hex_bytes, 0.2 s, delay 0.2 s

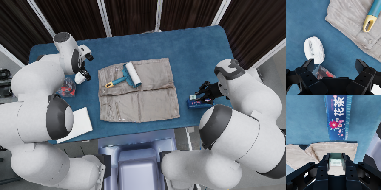R 314 985 326, -58 82 -2, 4 0 -100, 23. L -339 992 464, 0 100 -6, 69 -5 -72, 85. Camera 1116, 1 95 32, 100 -1 0

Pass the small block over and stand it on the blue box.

87A8197C87FE8187FFFFA7F679182B8157C97B8002
